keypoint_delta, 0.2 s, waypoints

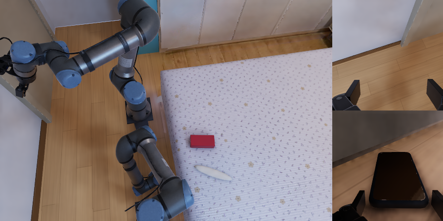R 120 1739 158, 72 30 -63, -66 0 -75, 88. L -645 862 579, -46 88 10, 16 -2 99, 88. Camera 1228, 0 88 47, 100 0 0

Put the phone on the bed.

R506499494500500500499499500 L500500500500500505499500496
